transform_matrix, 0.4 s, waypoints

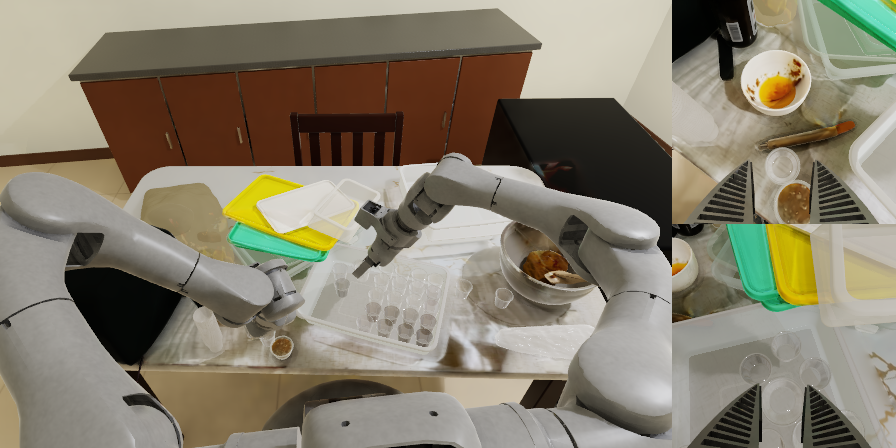R 597 -71 94, 29 34 -90, 77 -64 0, 42. L 459 175 78, 40 18 -90, 42 -91 1, 60. Camera -112 41 914, 73 -5 -68, -9 -100 -3
right matrix: 0.570 0.769 0.287 0.597 0.691 -0.639 0.340 -0.071 0.445 0.005 -0.896 0.094; gripper: 0.042
left matrix: 0.813 0.422 0.402 0.459 0.381 -0.907 0.180 0.175 0.441 0.007 -0.898 0.078; gripper: 0.060

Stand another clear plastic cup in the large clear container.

right matrix: 0.572 0.770 0.282 0.595 0.690 -0.638 0.341 -0.072 0.442 0.000 -0.897 0.067; gripper: 0.040
left matrix: 0.812 0.423 0.402 0.459 0.383 -0.906 0.181 0.175 0.441 0.007 -0.897 0.078; gripper: 0.062
